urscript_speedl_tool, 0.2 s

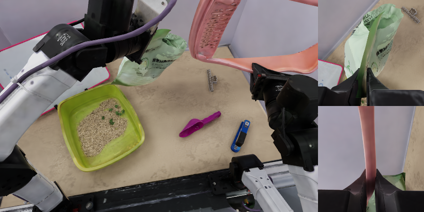R 278 384 395, 24 13 96, 4 99 -15, 8. L -43 338 439, 40 41 82, 77 33 -55, 7. Camera 749, 0 82 57, 100 0 0

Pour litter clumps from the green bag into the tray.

speedl(in_tool([0.000, 0.000, 0.000, 0.00, 0.00, 0.00]), a=5) # right
rq_move(255) # right
speedl(in_tool([-0.008, 0.014, 0.123, -0.22, -0.12, -0.20]), a=5) # left
rq_move(255) # left
